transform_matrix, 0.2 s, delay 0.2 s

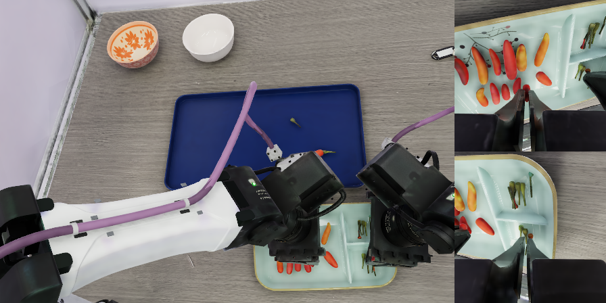R 164 -73 30, 16 27 -95, -1 -96 -28, 3. L 161 21 32, 16 -26 -95, 0 -97 26, 6. Camera 0 0 704, 44 22 -87, 10 -97 -20
right matrix: 0.986 -0.009 0.164 0.164 -0.055 -0.960 0.274 -0.073 0.155 -0.279 -0.948 0.030; gripper: 0.003
left matrix: 0.986 0.000 0.164 0.161 0.043 -0.965 -0.258 0.021 0.158 0.262 -0.952 0.032; gripper: 0.006

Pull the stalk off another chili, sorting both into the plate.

right matrix: 0.987 -0.009 0.163 0.166 -0.054 -0.960 0.274 -0.072 0.155 -0.279 -0.948 0.034; gripper: 0.018
left matrix: 0.986 0.000 0.165 0.160 0.043 -0.965 -0.259 0.021 0.159 0.263 -0.952 0.035; gripper: 0.021
